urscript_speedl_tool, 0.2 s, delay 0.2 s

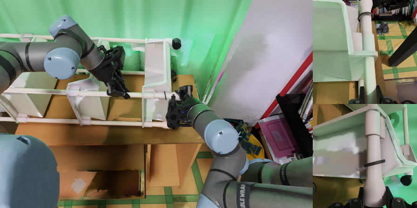R 108 628 510, -25 50 83, 0 -85 52, 33. L -82 629 515, 53 84 -8, -1 -9 -100, 19. Camera 847, 4 80 60, 100 -4 0

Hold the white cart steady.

speedl(in_tool([0.037, 0.000, 0.011, 0.00, 0.00, 0.00]), a=5) # right
rq_move(255) # right
speedl(in_tool([0.000, 0.000, 0.000, 0.00, 0.00, 0.00]), a=5) # left
rq_move(254) # left
